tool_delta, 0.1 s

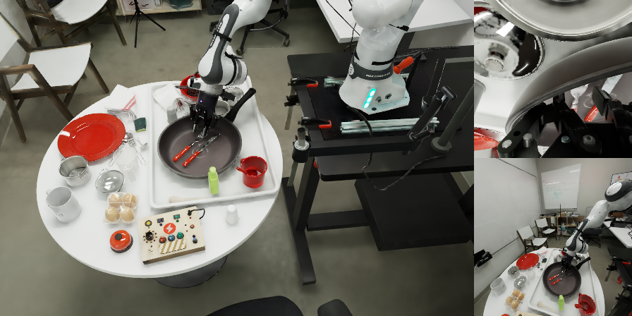R -152 1040 971, -27 84 -48, 81 -7 -58, 44. Camera 1072, -1 78 63, 100 1 0

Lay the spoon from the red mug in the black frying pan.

R498500496500500501499
